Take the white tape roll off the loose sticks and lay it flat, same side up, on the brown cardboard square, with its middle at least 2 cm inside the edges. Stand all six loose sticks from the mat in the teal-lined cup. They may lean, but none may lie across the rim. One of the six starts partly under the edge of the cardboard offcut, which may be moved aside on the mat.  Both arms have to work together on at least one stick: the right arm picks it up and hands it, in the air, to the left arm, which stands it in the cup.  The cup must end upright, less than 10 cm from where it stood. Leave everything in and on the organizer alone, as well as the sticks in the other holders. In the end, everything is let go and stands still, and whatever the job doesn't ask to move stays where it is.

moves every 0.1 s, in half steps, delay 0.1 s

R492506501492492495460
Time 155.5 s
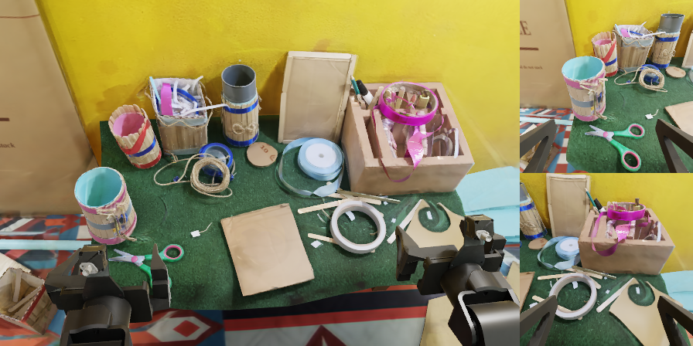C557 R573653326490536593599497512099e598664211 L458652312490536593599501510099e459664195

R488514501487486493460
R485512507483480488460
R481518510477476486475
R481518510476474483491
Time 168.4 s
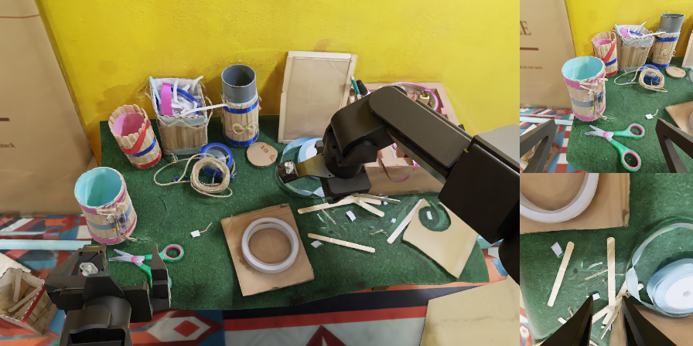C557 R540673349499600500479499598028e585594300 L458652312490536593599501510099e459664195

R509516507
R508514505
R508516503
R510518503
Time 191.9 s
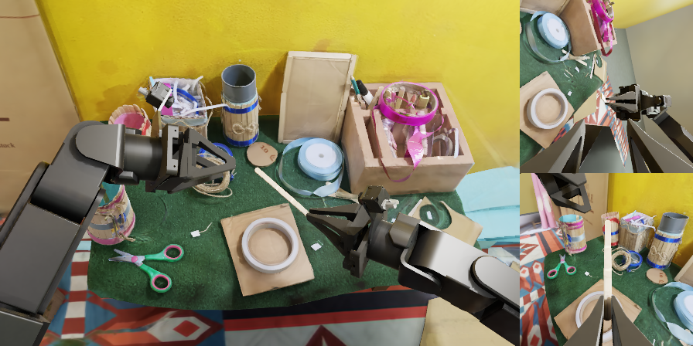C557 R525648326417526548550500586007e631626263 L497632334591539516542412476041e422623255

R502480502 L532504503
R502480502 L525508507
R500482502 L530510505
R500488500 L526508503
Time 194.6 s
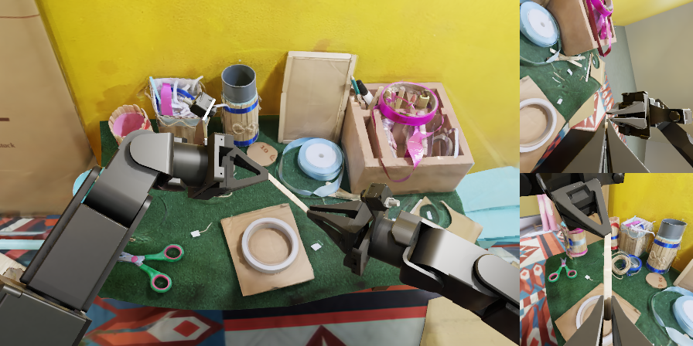C557 R525645326416524548550500587008e632626263 L510637335591538515541412477000e430626259

R500500500500500500515
L502496498
L502496498
L502496498
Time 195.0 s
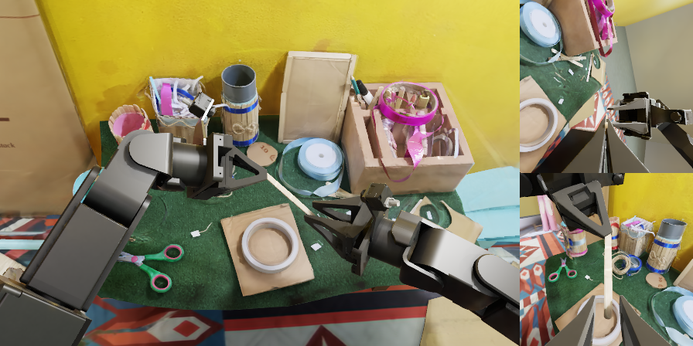C557 R525645326416524548550500587023e633626263 L510638336591539515541412477000e430625259

L502496498
R528494487 L494490503
R553490473 L485484508
R551492475 L485484510
R530512481492516499500 L468480519
R513516489488528503500 L450480521
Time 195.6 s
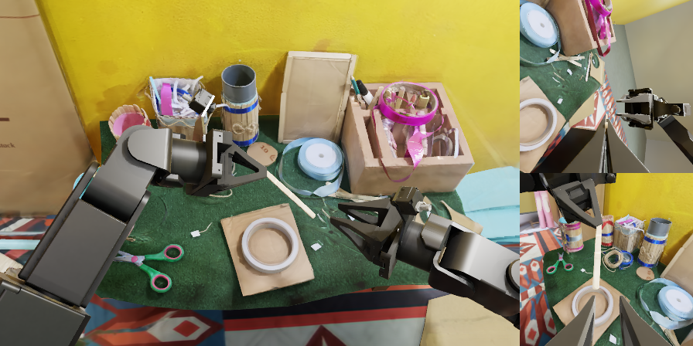C557 R536644326421527555556497583023e639623258 L509636335592538512540412476000e429624260

R504518478485528505500 L443484522503494508500
R504522484486530503500 L448484519507492515500
R505520490488532503500 L455486509510494519500
R505520490488532503500 L456480501512496517500
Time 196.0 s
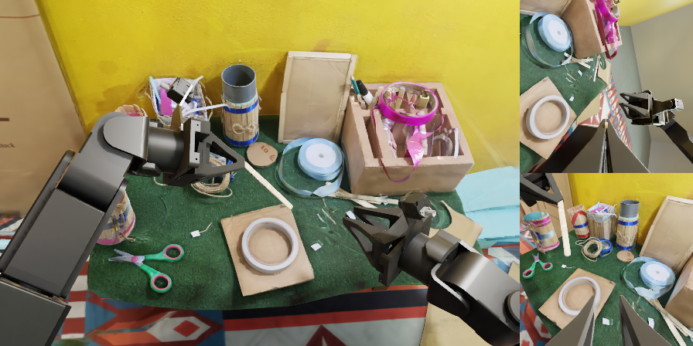C557 R542648327437532571575504566023e638629253 L499635339588545517548415477000e425620259

R505522490488532503500e465554472 L454478497512498519500
R505522490487532505500e460556474 L461472490516502520500
R507526493485534507500 L471466489518504520500
R509526493486534503500 L471468487516504520500
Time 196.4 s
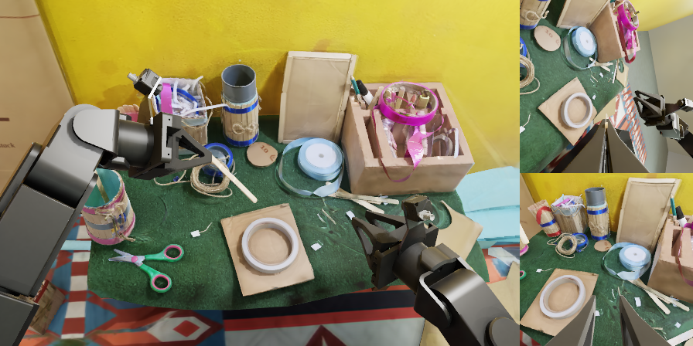C557 R546652328455538581588507546023e633636250 L489635341581554523559423476000e420616257

R510524497488534501500 L469468487516504520500
R505524494488534503500 L467468489516504520500
R505530492486534503500 L469468489516504520500
R505534494484534502500 L469470489514504522500
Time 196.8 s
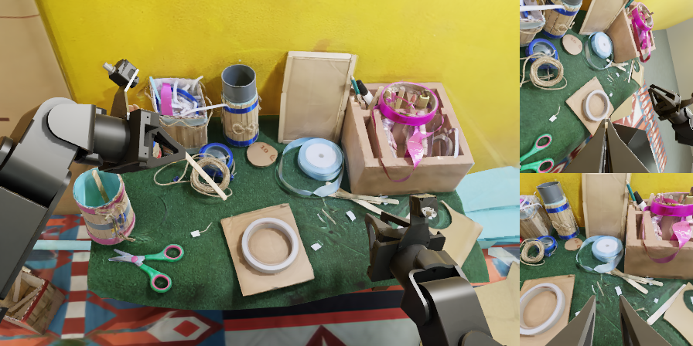C557 R552654330479543588598510519023e625642250 L479633341572563528569433473000e415612255

R508538497484534500500 L471470487514504522500
R510538501486534499500 L471470489516504520500
R510530505488534499500 L471470489516504520500
R509528507486534499500 L471474489514504520500
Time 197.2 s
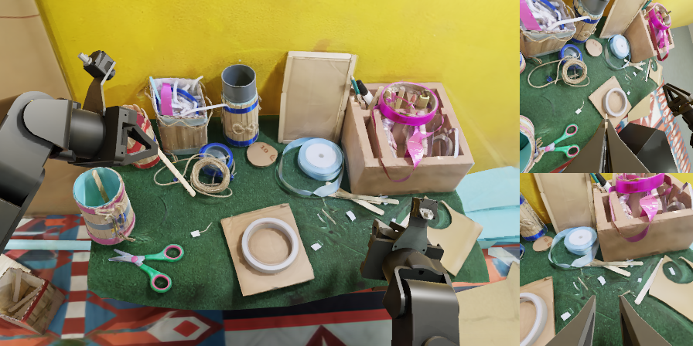C557 R558660329505552585599510488023e614646253 L468631341561572534579447471000e410607252

R509530507486534499500e440520514 L471470489514504520500
R511530509488534497500e437524506 L471472491514504522500
R512540503484538502500 L471472489516504522500
R520542504484538498500 L473472489514504520500
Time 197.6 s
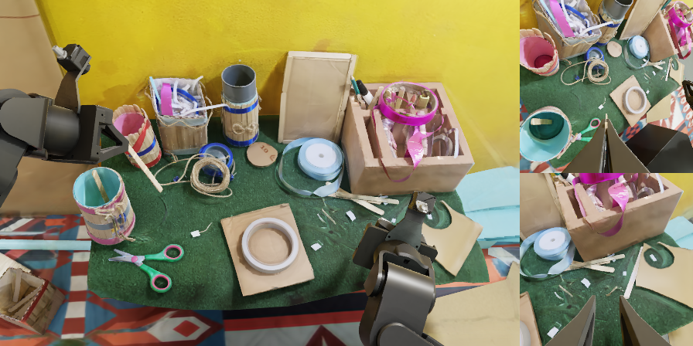C557 R561665329526560576592508463023e604649257 L458630341549577540587460470000e406603249

R523528512486538495500e439516506 L473472489514504520500
R517526512486538497500e427526490 L473472491514504522500
R508548499481538506500 L475472491514504522500
R513554493484530498500 L477472492514504520500
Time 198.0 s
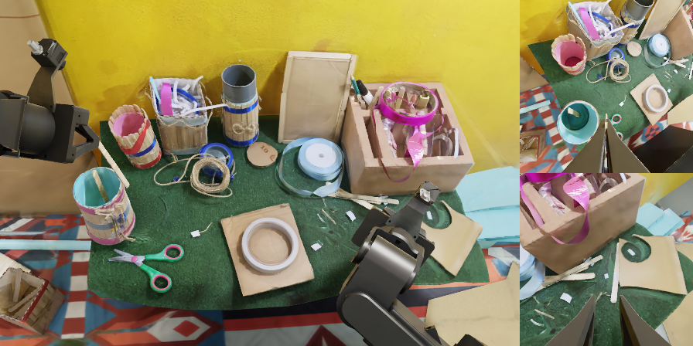C557 R566666333543563565581504442023e595651258 L450628341539581544591472470000e403599247

R511538495490518497500e451524473 L493476491511506511500
R502534498492506501500e461524468 L505480490507506507500
R493544489493502507500 L513482493507506507500
R499542490 L513480493507508507500e492482495
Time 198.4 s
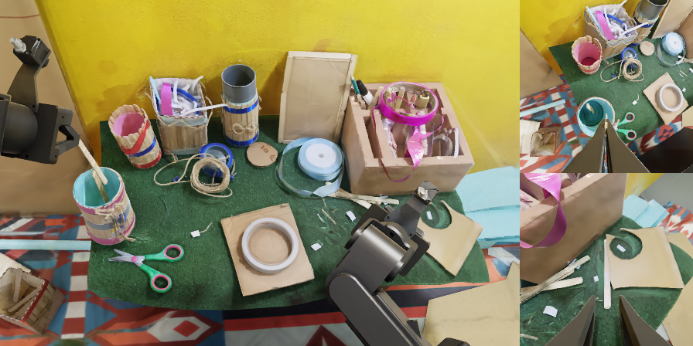C557 R569671334550565557574501433023e587654255 L445627341533582547593480470000e401597244

R499534492e475518469 L511478491508508505500e492482495
R499532492e466522464 L509478491506506505500
R494540483493504505500 L515482492506506505500
R493536487494502503500 L519482492506508503500
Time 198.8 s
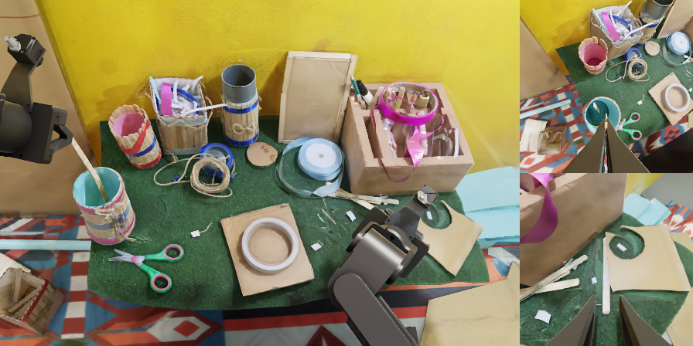C557 R570675335550564558575501433023e585656252 L442627341530582549594483471000e400595244

R495530491 L517482492508508505500
R495528491e476512477 L515482492506506505500
R491524489e476512477 L517482492506506503500
R488524483494500503500 L521482492506508503500
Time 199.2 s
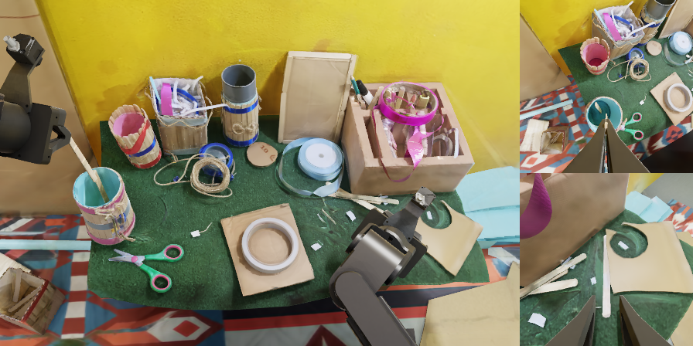C557 R571677335550566557574502433023e583657250 L442627341529582549594484471000e400595244

R491518487 L521482492504508502500
R493514489 L521482492504508502500
R495514489 L517486496504506500500
R495514489 L508494497
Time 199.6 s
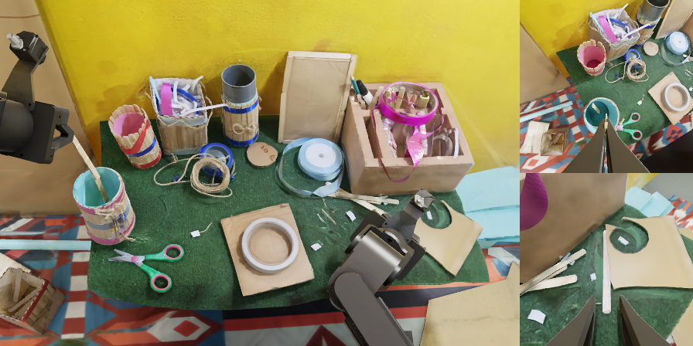C557 R570678335550566557574501433023e582657249 L444625340530581550594485468000e400595244

R495514491 L502500496
R495508493
R492502497
R496500500
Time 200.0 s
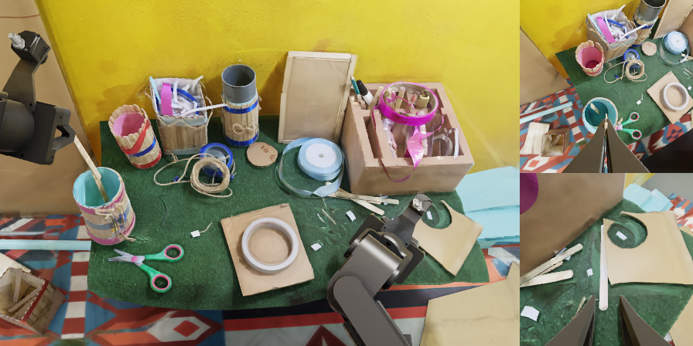C557 R570680334550566556574500433023e582658249 L444624340530581550593486467000e400595243

hold
hold
hold
R496502500 L500530500
R492504497500496500500 L500560500
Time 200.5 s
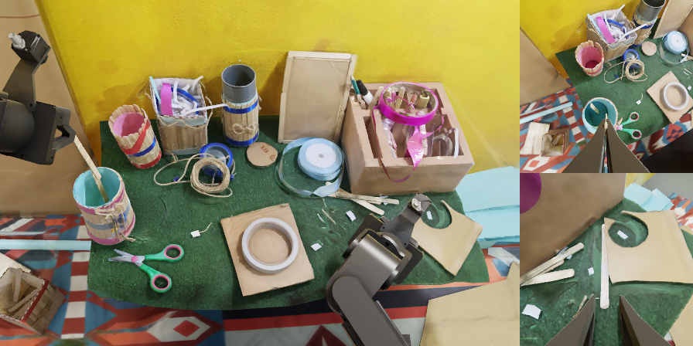C557 R570680334550566556575500433023e581658248 L445624340531580552593486466000e400595243

R490506497 L496586496
R502512504 L494598495492498501500
R508514515 L488592501494496501500
R514512518 L481588504494492499500
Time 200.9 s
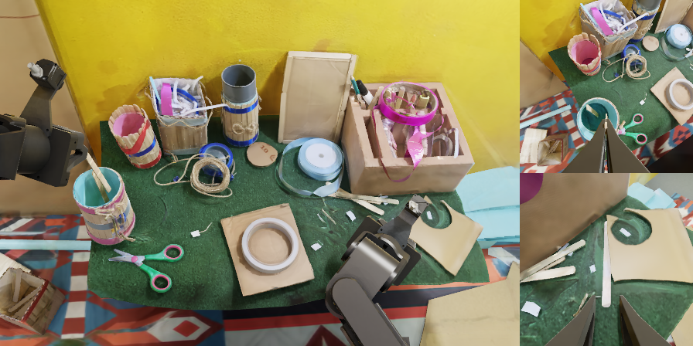C557 R569681334549566557576500435023e581658248 L446634339531579552592488463000e400598242

R513506513 L477576504492490499500
R509502511 L474570503492492501500
R505500511 L475562507494492501500
R503502508 L475564507492490501500e512528503
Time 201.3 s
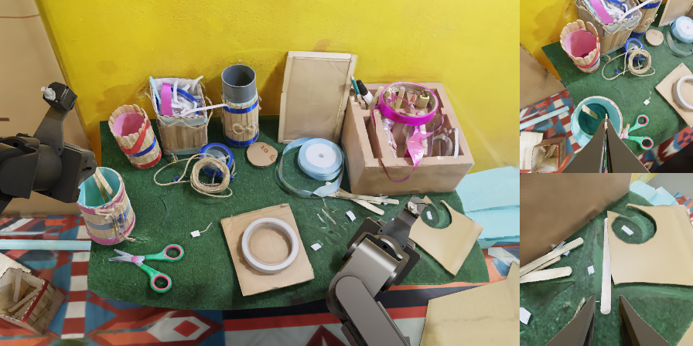C557 R571684335549566557576499435023e581658248 L447643339532579553592488463000e401602242

R501502508 L476562503490492501500e512528501
R499502506 L479554504492492497500
R499504506 L471540509494490499500
R500506504 L469538507494490499500
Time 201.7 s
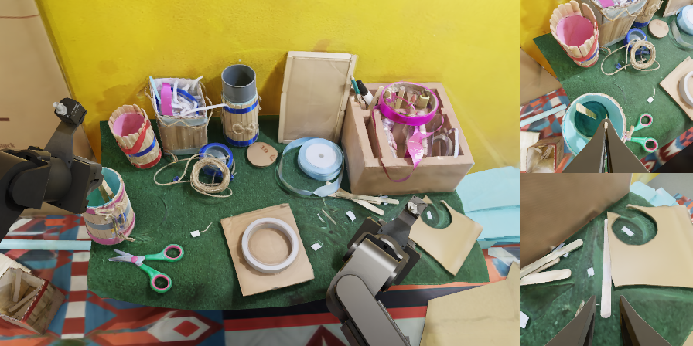C557 R571685335549566557576500435023e581658248 L448649338532580551592487463000e402605242

R502508504 L473542507494490499500
R502508504 L475544505494492499500
R502510502 L475542505494492501500
R502510502 L473538505494490501500
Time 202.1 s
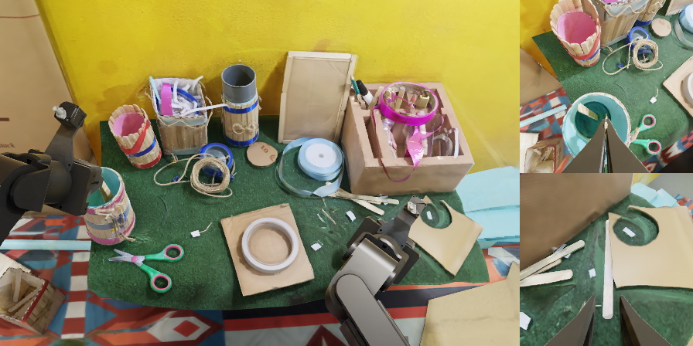C557 R570685336549565558576500435023e580658247 L447652339532580551592487463000e403606242

R502510500 L476532503494490501500
R504508502 L477530504494492499500
R502508502 L477530504494494499500
R502508502 L477530504494492499500
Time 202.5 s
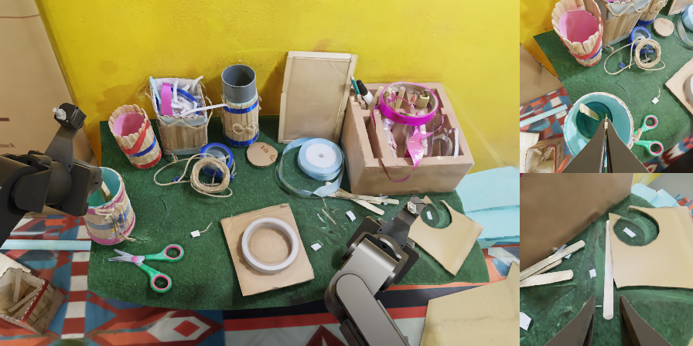C557 R570685336549565558576500435023e580658247 L447652339532580551592487463000e403606242

R502510500 L476530503494490501500
R502510500 L482522500494494501500
R502508502 L490510501
R502508502 L496504504
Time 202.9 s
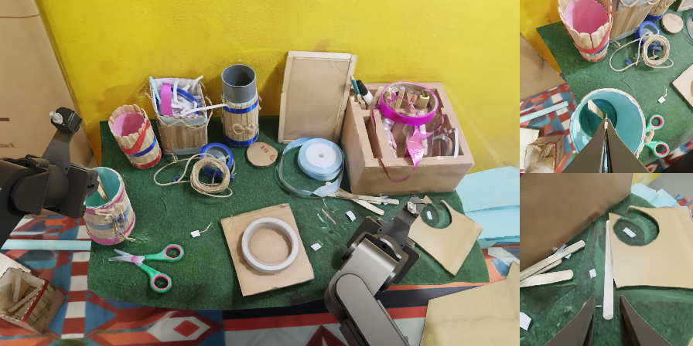C557 R570685336549565558576500435023e580658247 L444656339530581550593487467000e403607242

R502508502
R502510500
R502510500
R502508502
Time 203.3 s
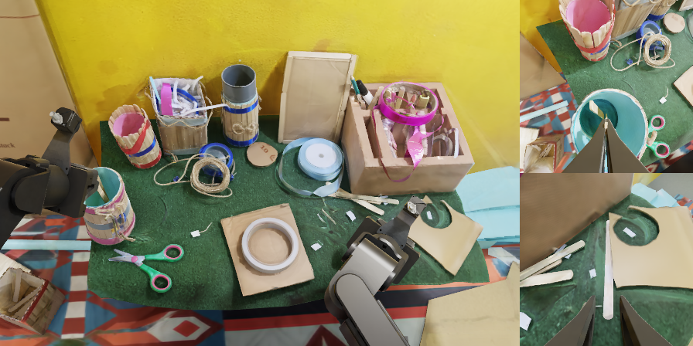C557 R570685336549565558576500435023e580658247 L444656339530581550593486467000e404607242

R502508502
R502508502
R502510500
R502510500498500502477 L498498500502500500522
R502510500498500502477 L498498500502500500522
R502508500496500502490 L498498500500500500517
R502508498496500502494
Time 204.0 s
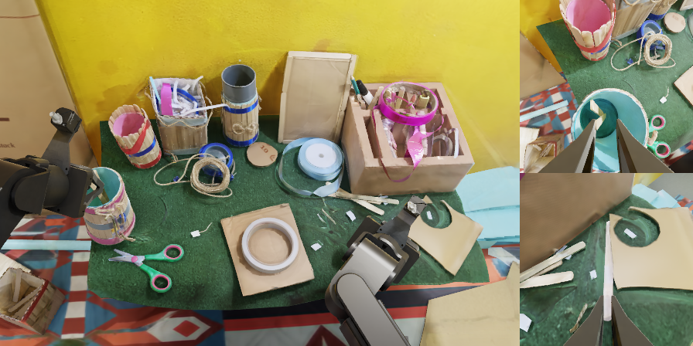C557 R571685336549565558576501435007e580658247 L444656339530581550593486467022e404607242

R502508498498500500494
R502508498498500500494
R502508498
R502508498
R502508498
R502508498
R502508498
R502508498
R502508498
R502508498
R502508498
R500504496 L500476500500500500520
